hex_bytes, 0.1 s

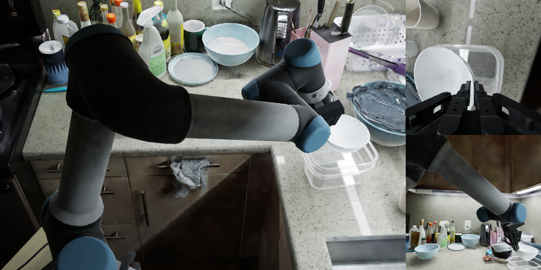R 322 821 822, 37 93 6, -91 37 -16, 5. Camera 1013, 0 71 70, 100 0 0

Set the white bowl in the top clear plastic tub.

7FF81A83F800800800FFF
